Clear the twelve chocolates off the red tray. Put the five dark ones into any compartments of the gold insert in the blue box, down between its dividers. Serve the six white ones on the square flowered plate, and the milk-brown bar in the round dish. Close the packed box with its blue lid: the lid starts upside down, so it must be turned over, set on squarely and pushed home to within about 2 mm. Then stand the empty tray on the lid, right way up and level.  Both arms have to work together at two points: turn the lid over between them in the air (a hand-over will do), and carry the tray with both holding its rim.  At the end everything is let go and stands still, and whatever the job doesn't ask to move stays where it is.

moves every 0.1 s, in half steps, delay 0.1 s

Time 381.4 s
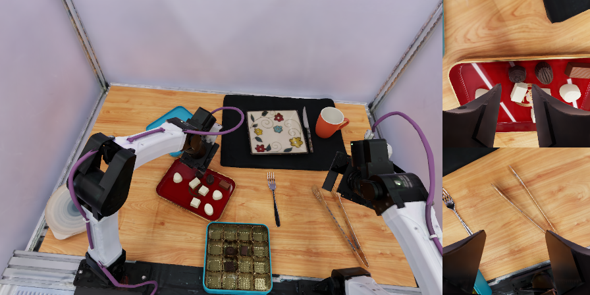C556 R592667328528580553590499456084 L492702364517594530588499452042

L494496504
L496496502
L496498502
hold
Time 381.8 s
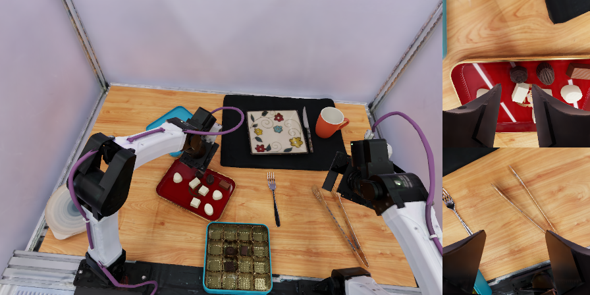C556 R592667328528580553590499456084 L491702364516594530588500453042

hold
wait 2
L504512504504498500500
L509524509506494498500
L509532509506494498500
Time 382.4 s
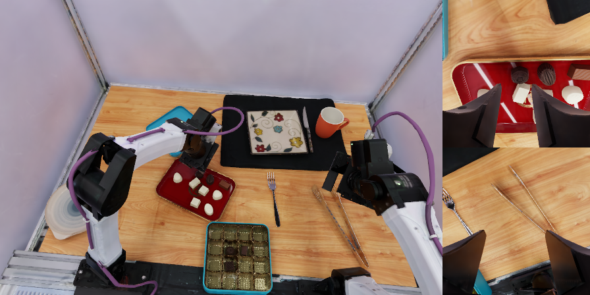C556 R592667328528580553590499456084 L491703364516594531589501454042

L509534509504496498500
L509536507
L508536503
L504534498498500500500
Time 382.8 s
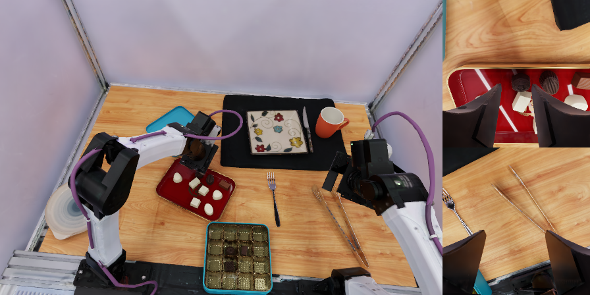C556 R592667328528580553590499456084 L491707365516593533590501455042

L500528494496500502500
L500522494
L502516494
L502514496
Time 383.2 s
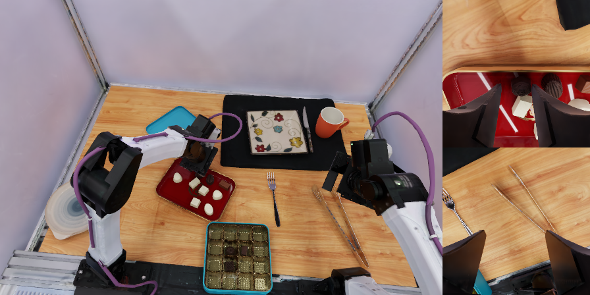C556 R592667328528580553590499456084 L491709365515593533590501456042

L502512496
L502512496
L502512496
L502512496
L502508498
L504504498
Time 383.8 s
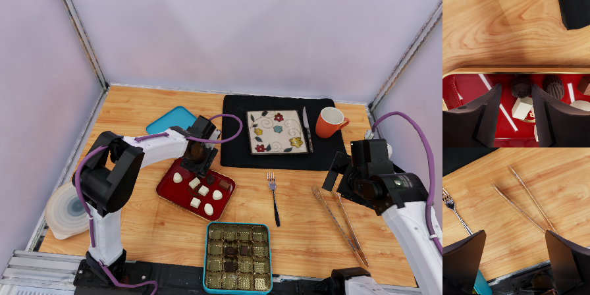C556 R592667328528580553590499456084 L491710364515594532590501456042

hold
hold
L502500500500500500475
L502500500500500500475
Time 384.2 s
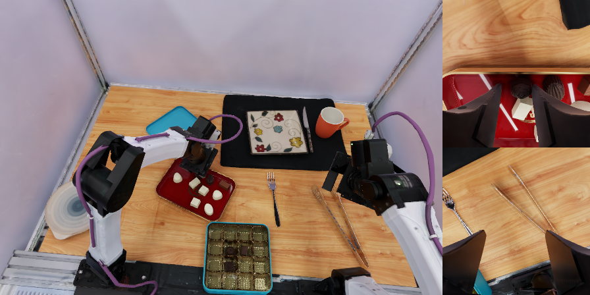C556 R592667328528580553590499456084 L491710364515594532590501456036

L502500500500500500481
L498500500498500500491
L498500500498500500491
L498500500498500500490
L498462500
L498424500
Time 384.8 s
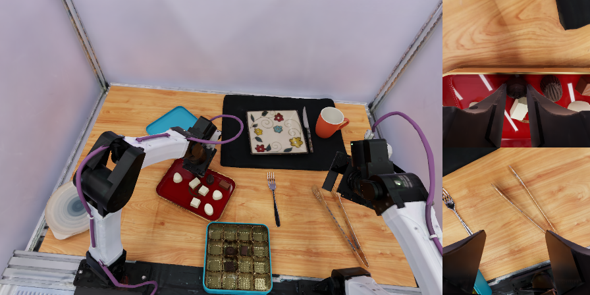C556 R592667328528580553590499456084 L491710364515594532590501455027

L501378486500508500490
L506338476502514498490
L519352419504546498490
L531382366504574498490
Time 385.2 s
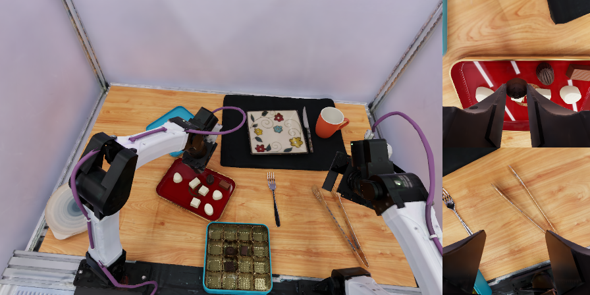C556 R592667328528580553590499456084 L492695363515594532588501453027

L538436317500600500490
L537478295494614504490
L535498299494618504490
L538498309496618502490
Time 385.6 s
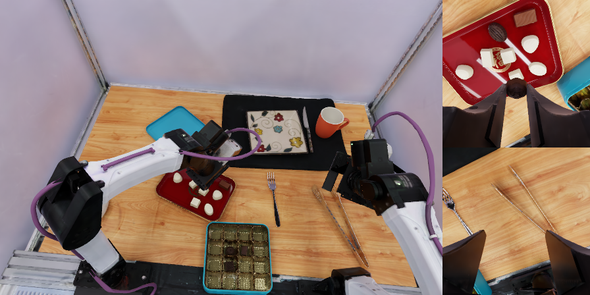C556 R592667328528580553590499456084 L499689334527594521555503416027

L538496319498606498490
L537494325500596494490
L528498352500570494490
L522502378498548494490
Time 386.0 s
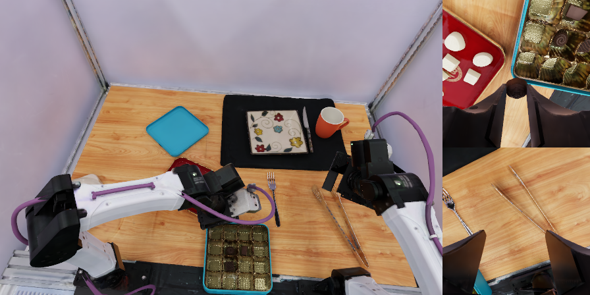C556 R592667328528580553590499456084 L504690306532595505508502400027

L516502431498524494490
L512504467499510492490
L507500491499502492490
L506496498499500492490
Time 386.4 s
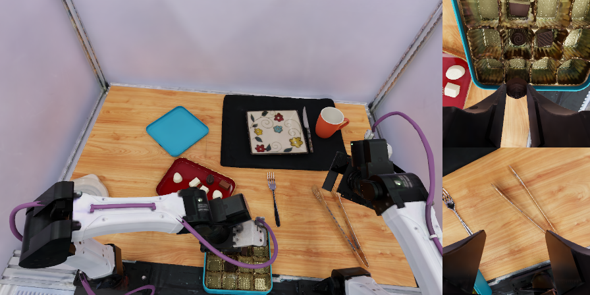C556 R592667328528580553590499456084 L505692298531595501496502400027

L506492500497500492490
L504490498497500492490
L502490498498500494490
L502492496498500494490
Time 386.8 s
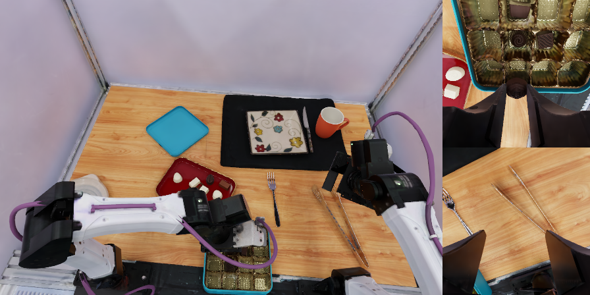C556 R592667328528580553590499456084 L506692298532595501496502400027

L502490496498500494490
L502492496
L502492498
hold
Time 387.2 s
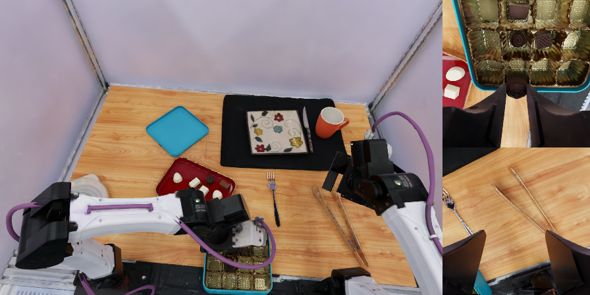C556 R592667328528580553590499456084 L506691297535594500496502400027

hold
hold
hold
hold
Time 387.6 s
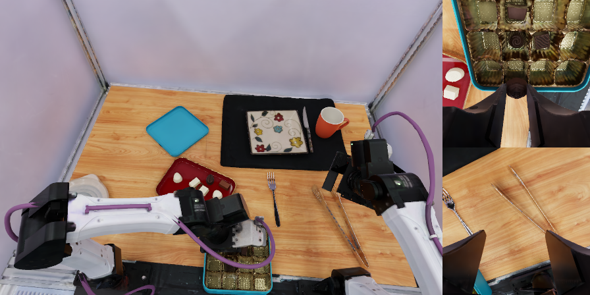C556 R592667328528580553590499456084 L506691297535594500496501400027

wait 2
L500520500
L498538500
L498552500
L502554502
L508544503
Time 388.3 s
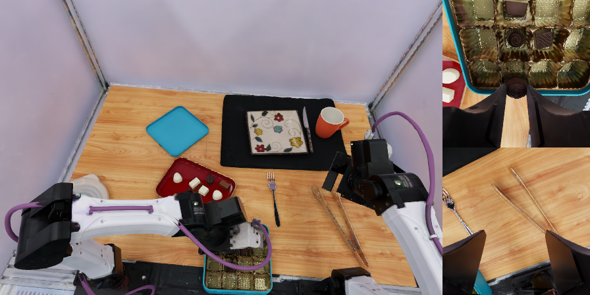C556 R592667328528580553590499456084 L504697297534594499496501400027

L512534505
L510526503
L508528503
L506528504502500500514
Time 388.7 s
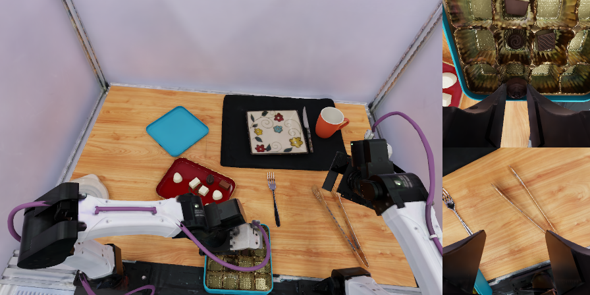C556 R592667328528580553590499456084 L505698297535594500497501400027

L506526502502500502508
L504524502502500502505
L504510504
L504474504
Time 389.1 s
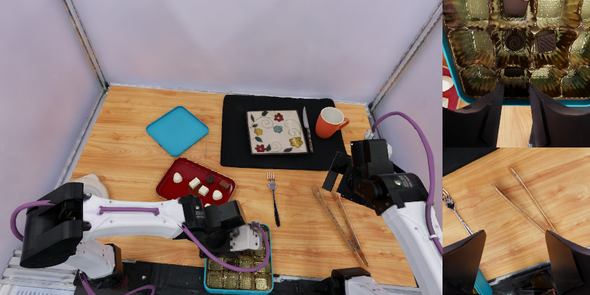C556 R592667328528580553590499456084 L505700297535594499497500400035

L502440504
L499416542502476502500
L493398581502450500500
L478424628502418502500
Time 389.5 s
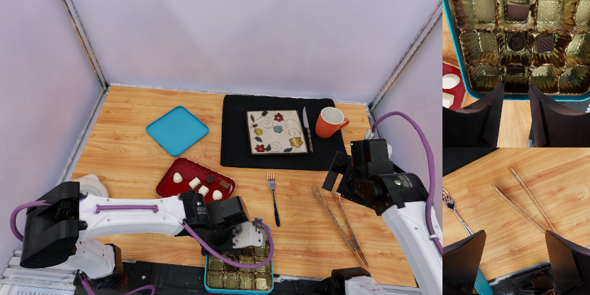C556 R592667328528580553590499456084 L508693301537593502504500400035

L464456653500400504500
L460482661496390506506
L465498665495386508506
L473498664496384506505
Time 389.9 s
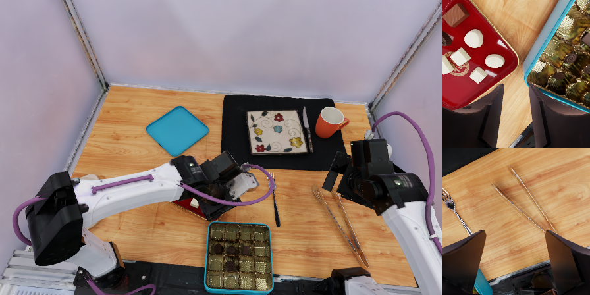C556 R592667328528580553590499456084 L504689327531593519554499416040

L475494664498382504500
L476510650500390502500
L475530636500398502500
L478554588500428504500
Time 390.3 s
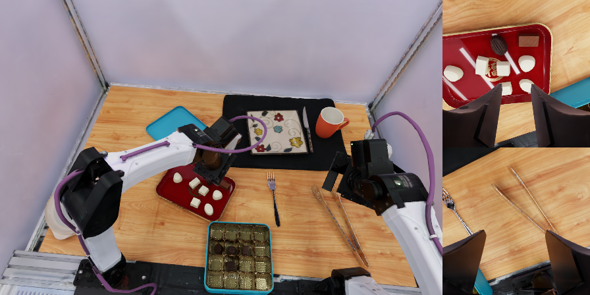C556 R592667328528580553590499456084 L503692352516594530590499456040

L487564553502454504500
L498544528506476502500
L501528516508486499500
L499514510506492502500
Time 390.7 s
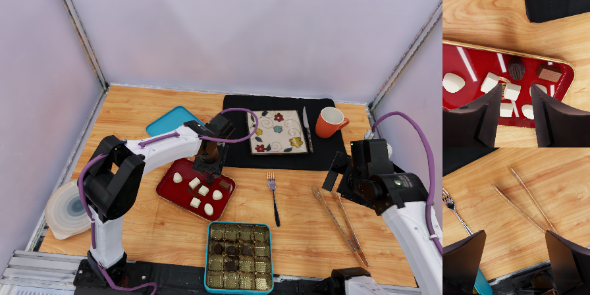C556 R592667328528580553590499456084 L501701358510594532597499474040

L496506506504496504500
L496502506504496504500
L494502502502498506500
L492502503502498506500
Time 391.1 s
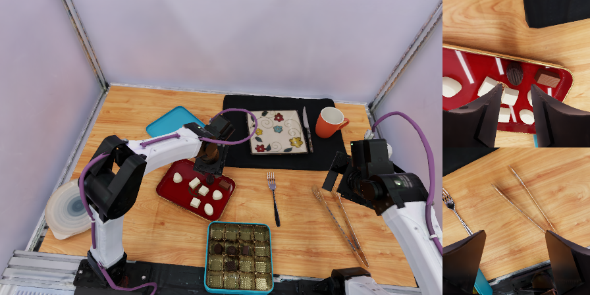C556 R592667328528580553590499456084 L502701359511594533597498475040

L490502501500498506500
L492502501500498506500
L494502498
L496500498
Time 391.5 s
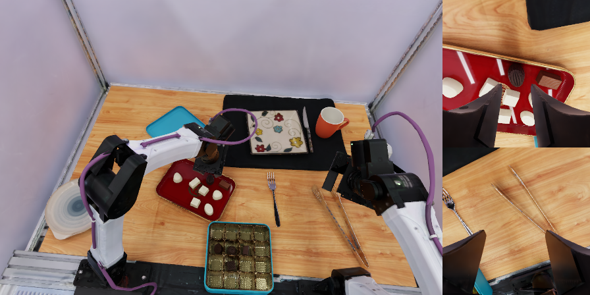C556 R592667328528580553590499456084 L501702360509594534597500476040

L496498498
L498498496
L500498498
hold
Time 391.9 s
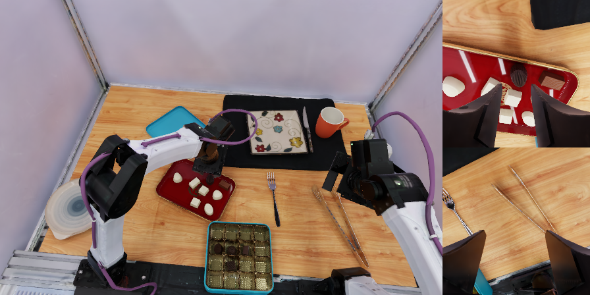C556 R592667328528580553590499456084 L501702359507594534597501476040

L502496500
L504496500
L504496502
L504496502
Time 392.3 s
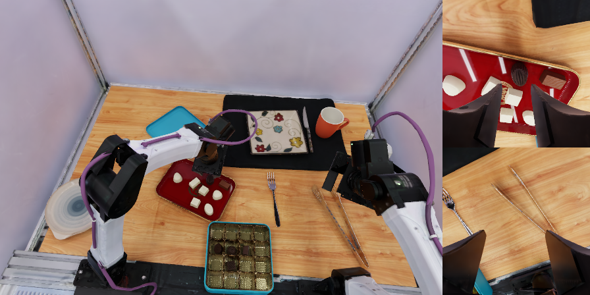C556 R592667328528580553590499456084 L500702359507594533597501476040

L504496502
L510508505502500496500
L516522507504498496500
L516532507504498496500
L514540505
L508538503
L502538500
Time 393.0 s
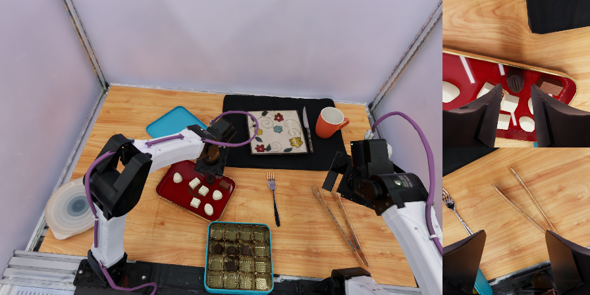C556 R592667328528580553590499456084 L502705360508594534597500477040

L498534496
L493534492498500502500
L493526492
L496520494
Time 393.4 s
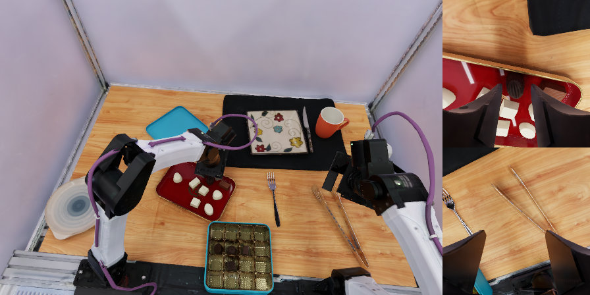C556 R592667328528580553590499456084 L502708360508594534597500477040

L496516494
L496514496
L496514496
L496512496
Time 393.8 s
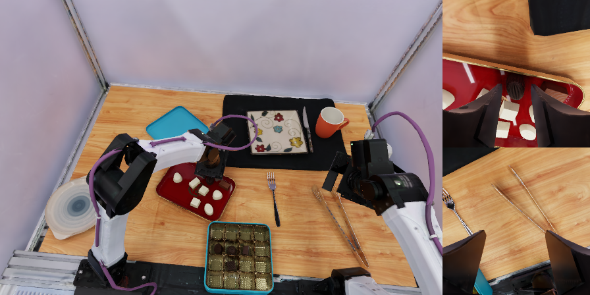C556 R592667328528580553590499456084 L502709360508594534597500477040

L498510496
L500506498
hold
hold
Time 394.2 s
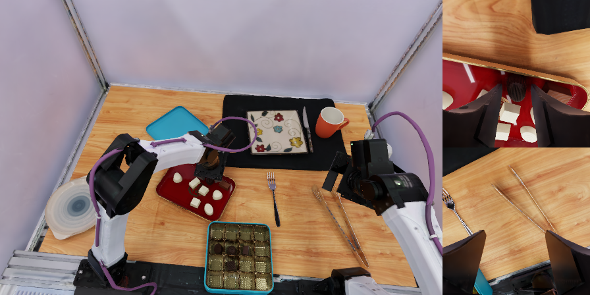C556 R592667328528580553590499456084 L501710359507594534597500477040

L500500500500500500475
L500500500500500500475
L500500498500500500481
L500500498500500500489
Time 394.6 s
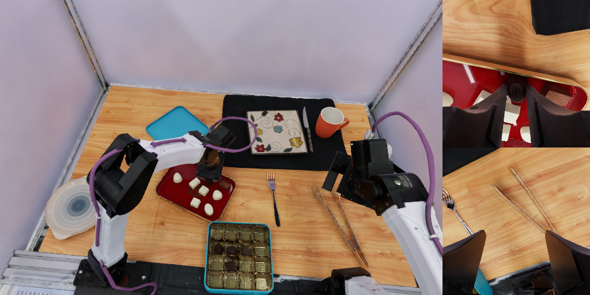C556 R592667328528580553590499456084 L502710359507594534597500477027

L500500498500500500489
L500500498500500500489
L500466498
L500430498
L501384490500502500490
L507338484502504498490
L526342440506516496490
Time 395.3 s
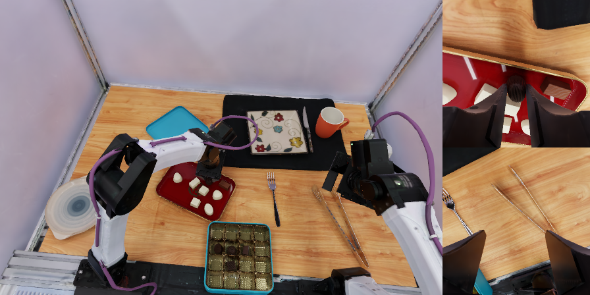C556 R592667328528580553590499456084 L502703358506595532597502476027

L537368393504528496490
L542424345500538500490
L543468325494544504490
L539492325494542506490
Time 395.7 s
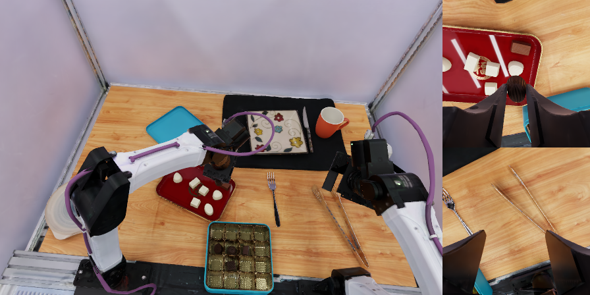C556 R592667328528580553590499456084 L511688339516593533591500458027

L541494335496540504490
L546486343500538500490
L548482347502538498490
L547482355502532496490
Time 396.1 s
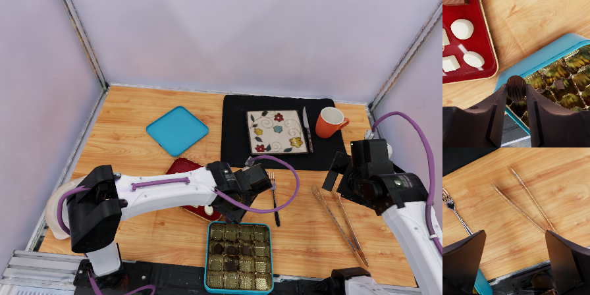C556 R592667328528580553590499456084 L520690312520594526577501437027

L543486361502526496490
L535492388502514498490
L532496410502506498490
L521502455
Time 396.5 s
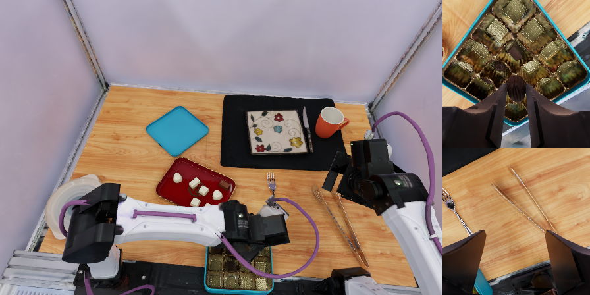C556 R592667328528580553590499456084 L526691289525594523566500425027

L515502485502494498490
L508492505502492498490
L509490509502494496490
L509490511
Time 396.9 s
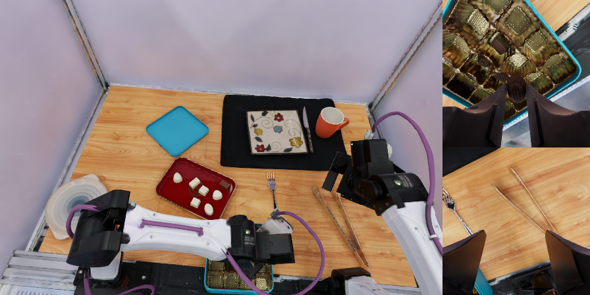C556 R592667328528580553590499456084 L526693286524594523567501426027

L507488512
L507488510
L507488510
L507490508
L507490508
L506490506
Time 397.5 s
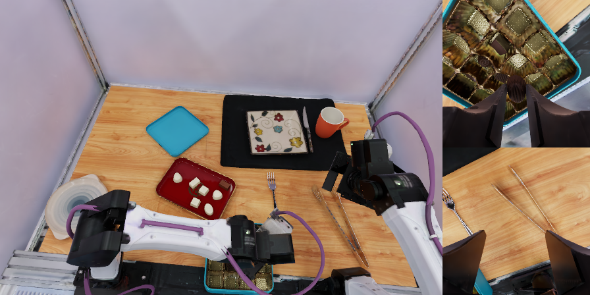C556 R592667328528580553590499456084 L527692287524594523568501426027

L506490506
L502494502
hold
hold
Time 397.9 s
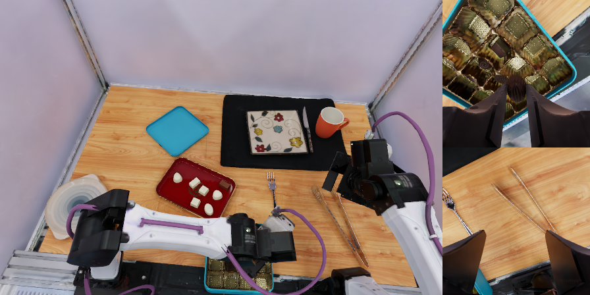C556 R592667328528580553590499456084 L528691287526594524568500427027

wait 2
L502516502
L504534504
L504548504
L504560502
L498560500
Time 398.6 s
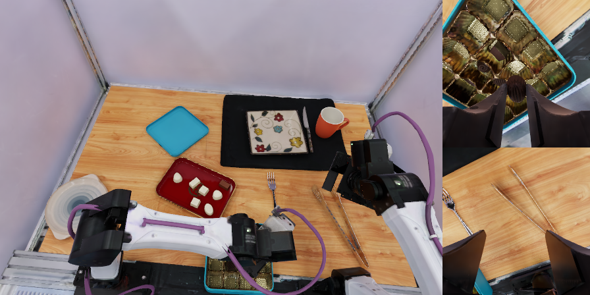C556 R592667328528580553590499456084 L528694288526594524569500427027

L500548500
L502534500
L502528500
L498524500500502502514
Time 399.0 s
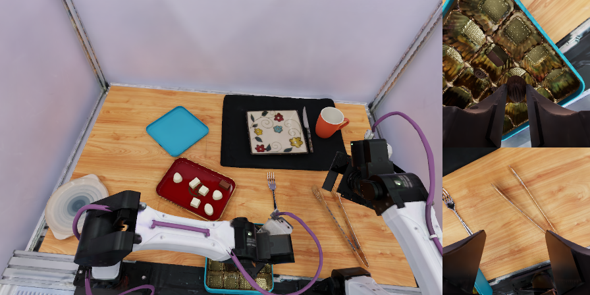C556 R592667328528580553590499456084 L529698288526593524569499427027

L494522500500502504508
L492522501500502506506
L492520501
R460512507500482500500 L490480501
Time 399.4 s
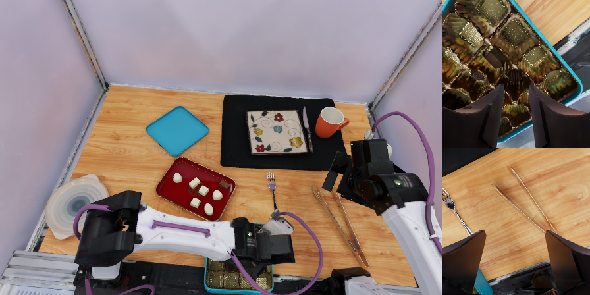C556 R592667328528580553590499456084 L529699288526593524569499427034

R421524515500466500500 L486438503
R365542525498442500491 L448408525502492502500
R336556533498430500491 L415388550506482496500
R320562540500424502487 L367400575510472493500
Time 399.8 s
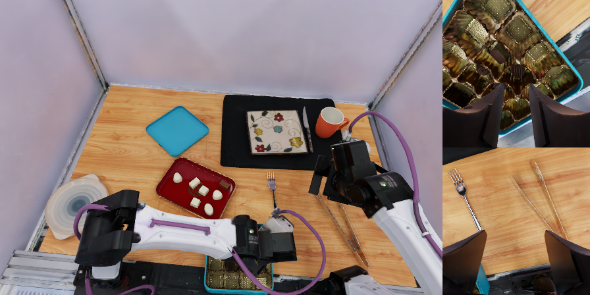C556 R576672329514582556598497480076 L526691290525594525571500429034

R314560544502422504493 L337422587512466495500
R311554546504418506484 L325452587512464501500
R305552547507416508488 L327468587512464503500
R299548547507412508485 L331472585512466503500
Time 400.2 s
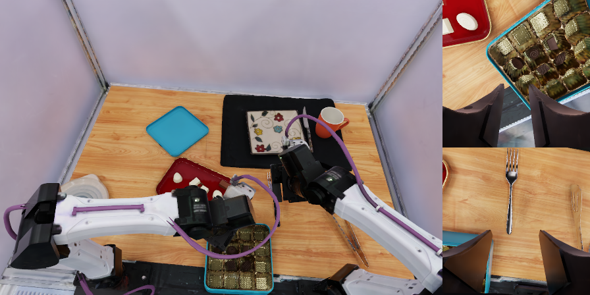C556 R550683334493584553598496519059 L502680305524590535584499446034

R293538550509410511493 L333470585514468501500
R287528554511408515489 L335468583514472503500
R287524554511408517493 L337470581514474503500
R322532542509422515495 L339472577510478505500
